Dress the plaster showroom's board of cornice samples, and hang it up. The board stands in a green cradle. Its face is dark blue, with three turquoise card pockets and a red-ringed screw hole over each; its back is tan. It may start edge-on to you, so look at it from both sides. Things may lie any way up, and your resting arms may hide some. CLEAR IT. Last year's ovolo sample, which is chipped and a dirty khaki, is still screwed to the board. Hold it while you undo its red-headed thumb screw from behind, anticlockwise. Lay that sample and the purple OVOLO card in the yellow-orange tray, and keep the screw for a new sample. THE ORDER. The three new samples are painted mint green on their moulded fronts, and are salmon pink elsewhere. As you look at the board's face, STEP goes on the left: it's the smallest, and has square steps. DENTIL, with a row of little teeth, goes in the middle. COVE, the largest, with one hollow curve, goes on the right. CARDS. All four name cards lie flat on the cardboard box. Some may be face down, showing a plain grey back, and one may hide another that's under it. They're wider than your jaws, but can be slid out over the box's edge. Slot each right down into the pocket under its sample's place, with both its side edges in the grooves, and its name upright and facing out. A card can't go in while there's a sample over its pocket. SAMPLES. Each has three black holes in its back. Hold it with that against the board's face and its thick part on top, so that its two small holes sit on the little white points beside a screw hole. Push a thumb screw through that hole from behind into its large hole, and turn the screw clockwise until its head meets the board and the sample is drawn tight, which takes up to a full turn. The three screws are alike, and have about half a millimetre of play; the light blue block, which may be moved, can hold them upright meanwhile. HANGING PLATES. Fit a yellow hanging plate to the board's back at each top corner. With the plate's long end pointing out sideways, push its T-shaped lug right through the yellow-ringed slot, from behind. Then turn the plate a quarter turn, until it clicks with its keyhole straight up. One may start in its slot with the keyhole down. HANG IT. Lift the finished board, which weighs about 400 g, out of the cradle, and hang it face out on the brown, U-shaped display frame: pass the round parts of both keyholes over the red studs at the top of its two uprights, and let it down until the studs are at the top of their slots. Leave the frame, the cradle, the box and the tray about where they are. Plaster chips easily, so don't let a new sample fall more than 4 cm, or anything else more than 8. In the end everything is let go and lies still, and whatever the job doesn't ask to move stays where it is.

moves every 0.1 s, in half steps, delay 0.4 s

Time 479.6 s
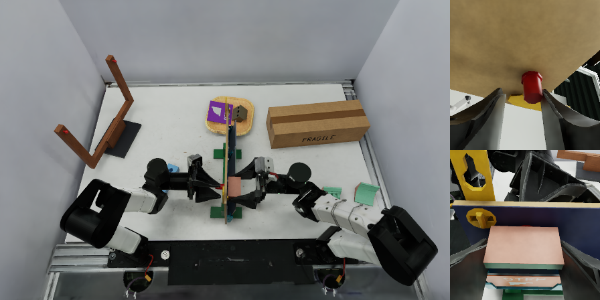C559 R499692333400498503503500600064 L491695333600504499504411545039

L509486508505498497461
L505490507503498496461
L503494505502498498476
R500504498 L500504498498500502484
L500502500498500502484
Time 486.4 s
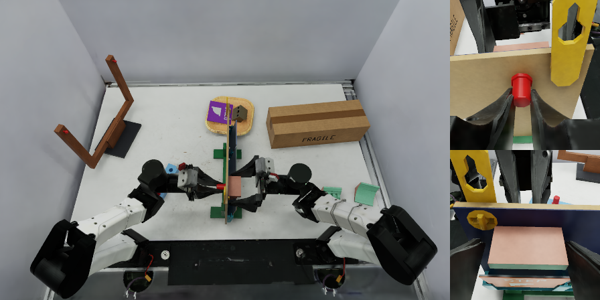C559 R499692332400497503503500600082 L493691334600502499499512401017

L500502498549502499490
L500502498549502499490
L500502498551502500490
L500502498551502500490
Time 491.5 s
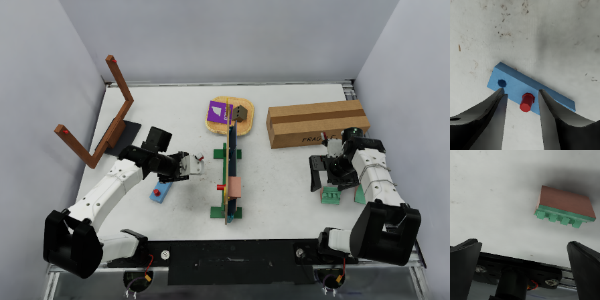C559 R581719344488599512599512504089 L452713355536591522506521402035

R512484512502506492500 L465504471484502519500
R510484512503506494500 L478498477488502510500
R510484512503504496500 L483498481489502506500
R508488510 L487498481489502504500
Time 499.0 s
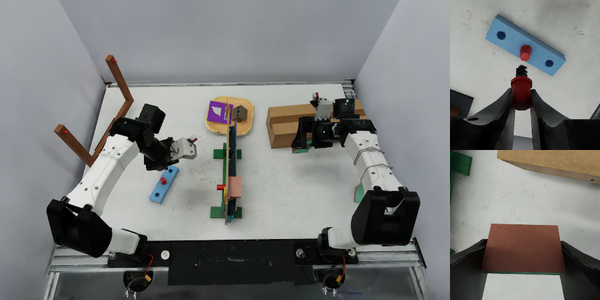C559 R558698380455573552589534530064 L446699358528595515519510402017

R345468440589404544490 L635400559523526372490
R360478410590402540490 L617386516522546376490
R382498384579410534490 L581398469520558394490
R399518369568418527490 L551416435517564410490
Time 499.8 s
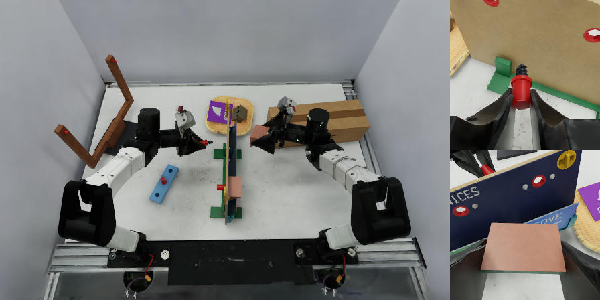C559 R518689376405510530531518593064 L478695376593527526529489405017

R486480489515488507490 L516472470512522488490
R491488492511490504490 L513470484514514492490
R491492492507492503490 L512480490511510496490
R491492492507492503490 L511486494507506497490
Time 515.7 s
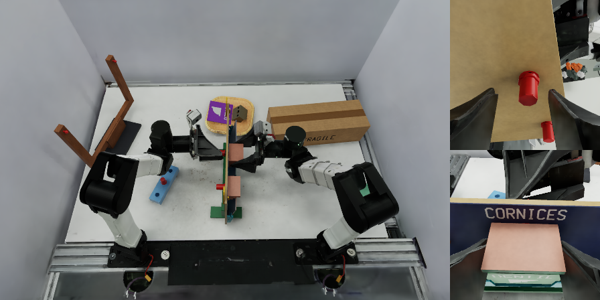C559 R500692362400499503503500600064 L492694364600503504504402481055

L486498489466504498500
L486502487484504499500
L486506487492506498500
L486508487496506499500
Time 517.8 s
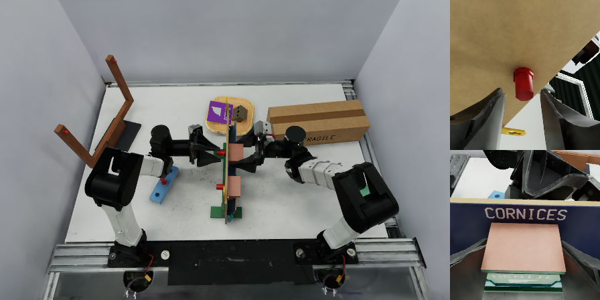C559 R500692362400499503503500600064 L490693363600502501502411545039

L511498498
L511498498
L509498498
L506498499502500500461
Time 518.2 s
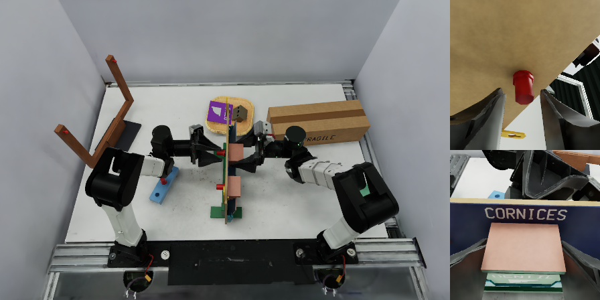C559 R500692362400499503503500600064 L491693363600502502501411545039

L502498500502500500461
L500498500500500500476
L500498500500502500484
L500498500500502500484
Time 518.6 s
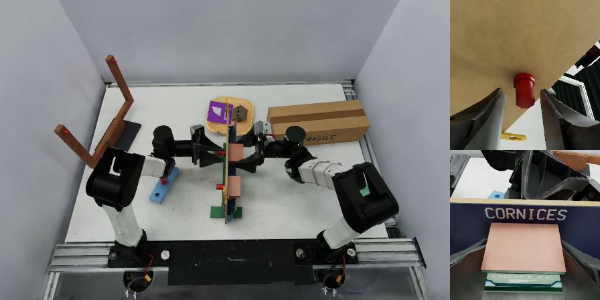C559 R500692362400499503503500600064 L493694363600503502501410544032

L500498500500502500484
hold
hold
hold
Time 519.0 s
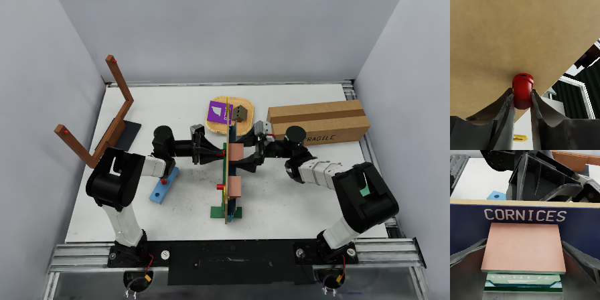C559 R500692362400499503503499600064 L493694363600502503501410544017

hold
L502506500540502502490
L504512501581502503490
L504512501607502504490
L504512501613500503490
L504510503611500505490
L504510503609500505490
L504510503609502505490
L504510503611502505490
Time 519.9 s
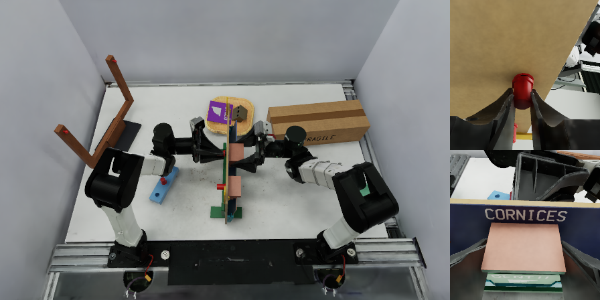C559 R500692362400499503503499600064 L493693364600502502502401512017

L501508504611502503490
L501508504611500503490
L501506506613500503490
L501504504615500504490
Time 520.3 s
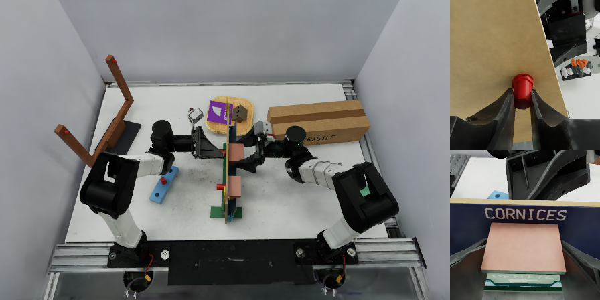C559 R500692362400499503503500600064 L493693364600502503503408461017

L499504504616498502490
L499502504616498502490
L499500504618496500490
L497500506618498500490
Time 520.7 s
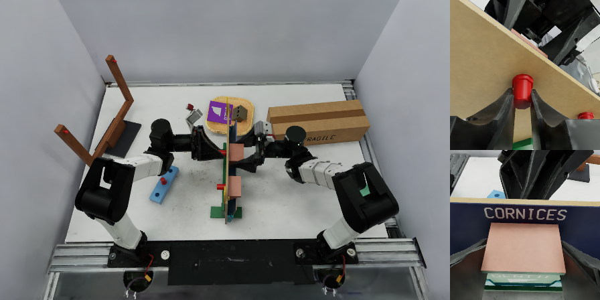C559 R500692362400500503503499600064 L494692364600502501502439421017

L497498506618496500490
L497496504618498500490
L497494504618498500490
L497492504618498500490
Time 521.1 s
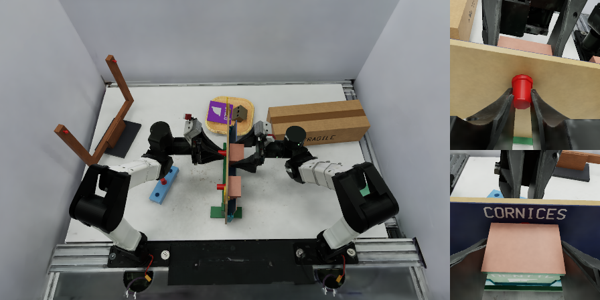C559 R500692363400500503503499600064 L494691363600502501501487401017

L498492502618498500490
L496490501618498498490
L496490499618498498490
L496488497620498499490
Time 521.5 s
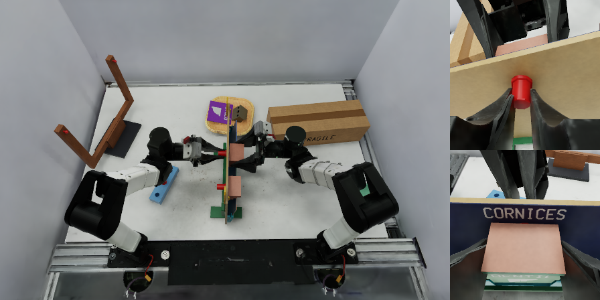C559 R500692363400500504504499600064 L494691363600502501500539408017

L496488497620498499490
L497488495620498499490
L497490495620500499490
L497490495623500497490
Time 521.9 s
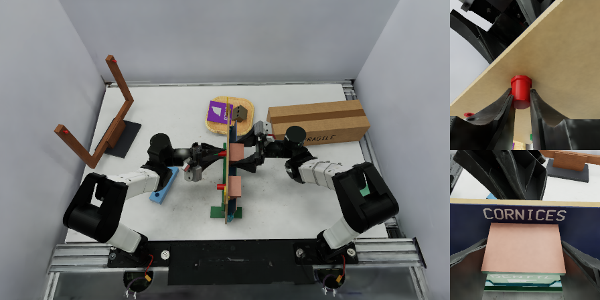C559 R500692363400499504504499600064 L494691362600502501499579439017

L496498497606500498490
L500500500500500500490
L500500500500500500490
L500500500490500500490
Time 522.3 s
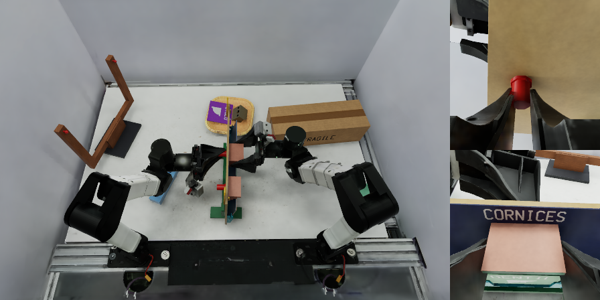C559 R500692362400499503503499600064 L494691362600502501498599485017

hold
hold
R500500500500500498519
R500500500500500498519
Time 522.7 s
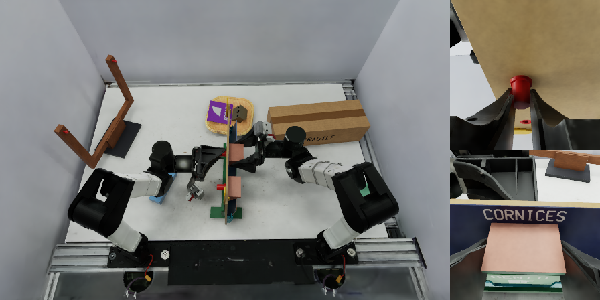C559 R500692362400499503503500600064 L494692362600502501498600505017

R500500500500500498518
R499488504510500502500
R499482506513500505500
R499482506513500505500
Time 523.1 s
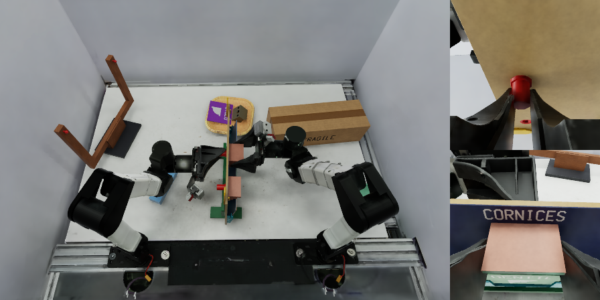C559 R500693362400500503503502600072 L494692362600502501498600505017

R499480506513500505500
R499482504513500505500
R499484504511500504500
R499488504507500503500 L500500500508504500490
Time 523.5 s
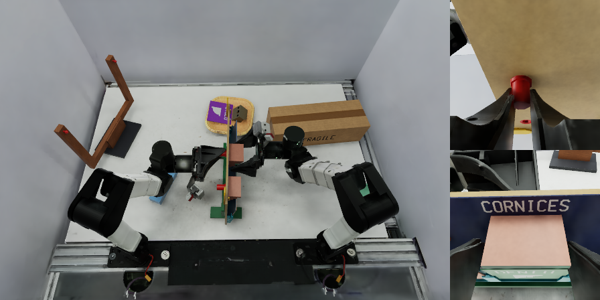C559 R500695362400502503503506600082 L494692362600502501498600505017

R500492502 L500500500516510499490
R500496502 L500500500527510499490
L500500500535510499490
L500500498539506499490
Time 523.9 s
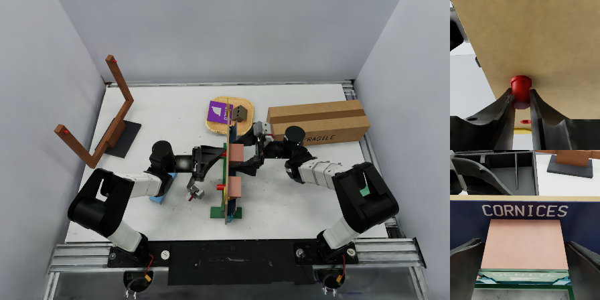C559 R500693362400501503503501600082 L494692362600502501498600505017

L500500500543504498490
L500500500545504498490
L500500500547504499490
L500500500500500500490
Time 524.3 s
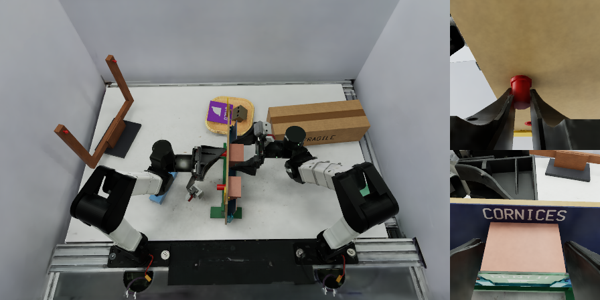C559 R500692362400500503503499600082 L494692362600502498498599514017

L500500500500500500490
hold
hold
L500500500508500502490
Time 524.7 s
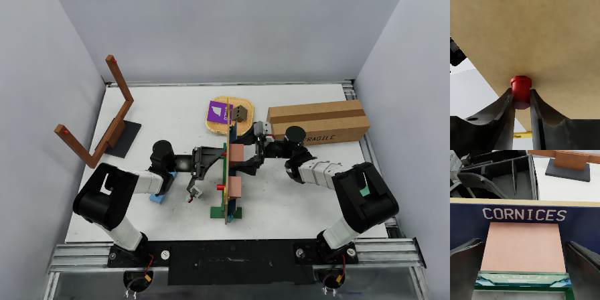C559 R500692362400500503503499600082 L494692362600502497499596527017

L500500500520502502490
L500500502530502502490
L500500500500500500490
L500500500500500500490
hold
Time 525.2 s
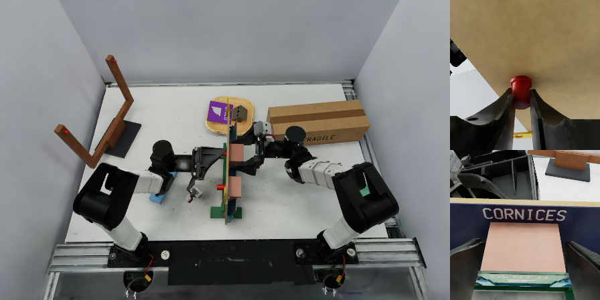C559 R500692362400500503503499600082 L494692362600502497499596528017

hold
hold
hold
hold
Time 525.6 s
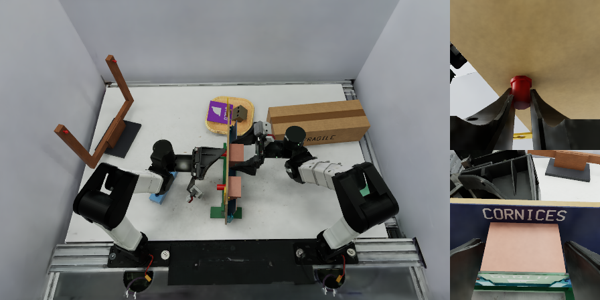C559 R500692362400500503503499600082 L494692362600502497499595531017

R522502494500496500500 L500500500500500500519
R543502488500492500500 L500500500500500500519
R560510493494498497500 L501500496500502500518
R572520497489506496500 L502502490500506500500
R566526515477520492508 L483502491500506500500
R561534534470530488508 L467502492
R570532572461546482506 L448518506487496504500
R580526601459558478500 L435534520476486508500
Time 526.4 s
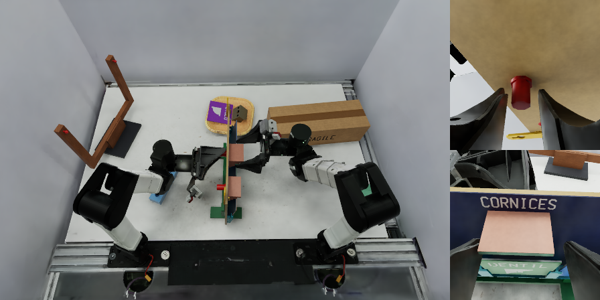C559 R505692364400500503503499600082 L494692361600502497499595530035

R601512619460568474500 L448550537452474517500
R616508616461572472500 L465562552430468523500
R631518590455572469500 L474560572415456530500
R643526572452570466500 L474552595405444537500
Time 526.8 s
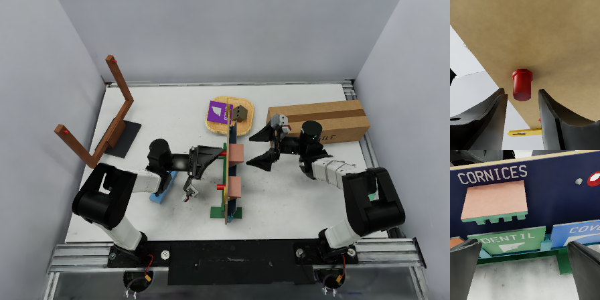C559 R515695370401506516517513598089 L491692362600502496499596529035

R654524546448568464500 L459548584400436546500
R662518525448566462500 L446552561394434551500
R667518501449564460500 L424548524396432555500
R668520483451560460500 L414542494400432556500
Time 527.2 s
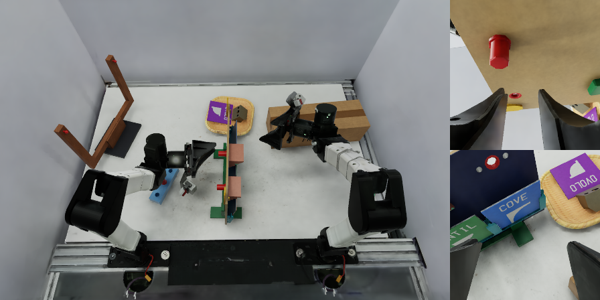C559 R532694390414522546551526582089 L486695371599511509488599503035

R664538464450556462500 L399548464407432560500
R660556451448552464500 L390552446413432563500
R649582433443546467500 L377586421413434569500
R641596421439542468500 L364612403414436575500
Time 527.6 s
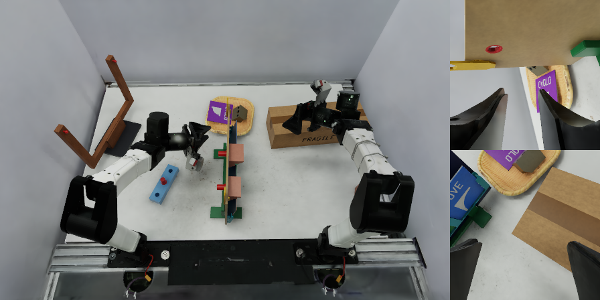C559 R557692398439546564579531553089 L481694385588537529476588459035

R632600405437536469500 L354620380415438581500
R626592394436534471500 L346610371418440586500
R619578380438530472500 L356576383431448582500
R614566371436528473500 L367546395444456579500
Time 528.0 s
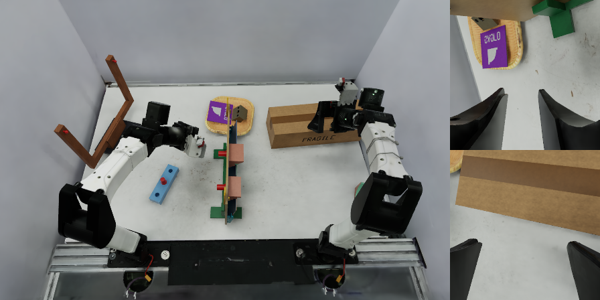C559 R581697393465568565594527522089 L468698382564569534476560423035

R606556360433524477500 L395536413455470563500
R598550352431522479500 L419538423462480550500
R591542355434520483500 L445528445471490533500
R584536359439518486500 L464522456479496523500
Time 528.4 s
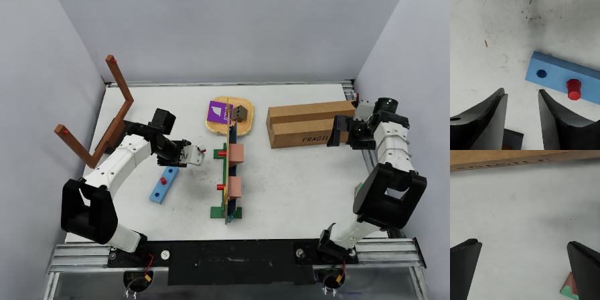C559 R600710379485587546598519496089 L449713368526595517486521403035

R561536383451512491500 L475516463483500515500
R539540404458508496500 L482514466486502511500
R515530434470500498500 L484514466484504509500
R499526453477496502500 L486514467484504507500
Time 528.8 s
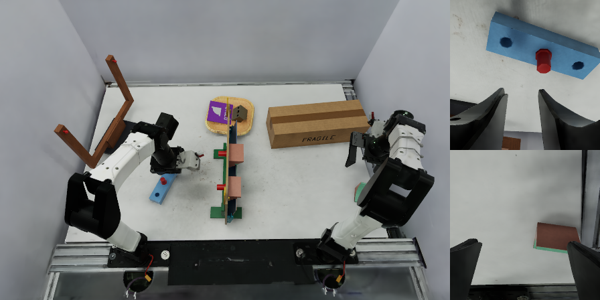C559 R615717361497598520597508477089 L440717362505600507495507400035

R491520462483496503500 L487512471486504508500
R488518465485496503500 L492510480491504504500
R488518467485496505500 L496506491495504503500
R488518467485496505500
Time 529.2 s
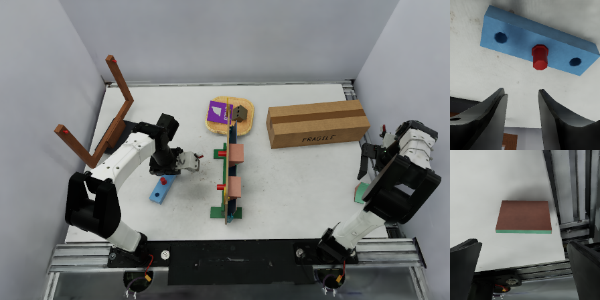C559 R623720351501600507595501469089 L438717360502600505496505400035

R489516471487496504500
R492510480491498502500 L501500504
R496504489 L501498504
hold
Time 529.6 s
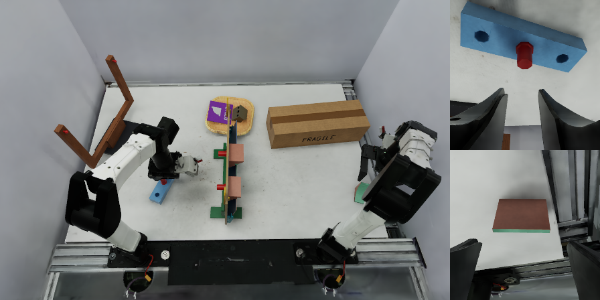C559 R623721350501600505595500470089 L437719357500600500496500400035

hold
hold
hold
hold
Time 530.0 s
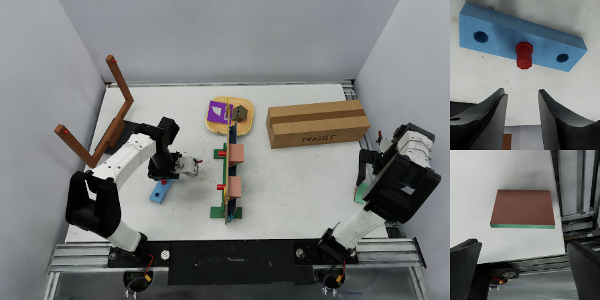C559 R622723347500600500596500471089 L437719357499600500495500400035

hold
R503516507502500498500 L505518505502496498500
R506532511505500497500 L507538507507494497500
R504548509505500497500 L507552507507494497500
R506554509505500495500 L507556505505494497500
R510540512505500495500 L508536512507494497500
R511534516507500495500 L506530509505494497500
R515528519507500495500 L504526503502494498500
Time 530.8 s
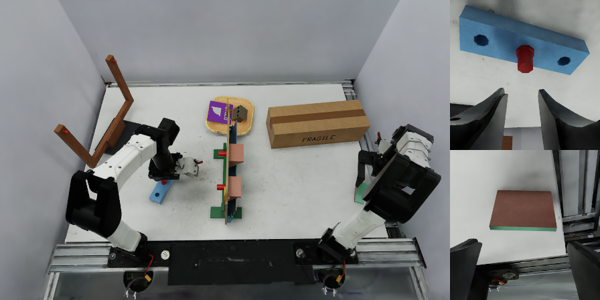C559 R621725346500600500596500471089 L437721357499600500494500400035

R511530514507500495500 L501530496
R510524512 L499524496
R506520509 L500516498
R506518509502500498500 L502508502502494498500
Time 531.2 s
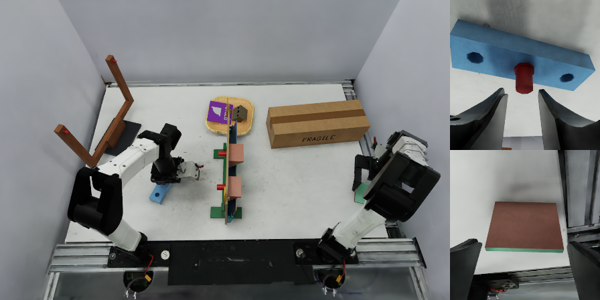C559 R621731346500600500596500472089 L437727357500600500494500400035

R503522507 L502506502502494498500
R502524502 L502506500
R502524502500500500500 L502506500
R503516505 L502504500
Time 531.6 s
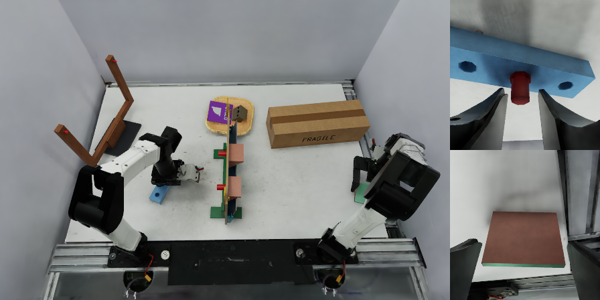C559 R621734346500600500596500472089 L437730356499600499494499400035

R506510509
R506506509
R507504507
R507504507 L500500498500500500465
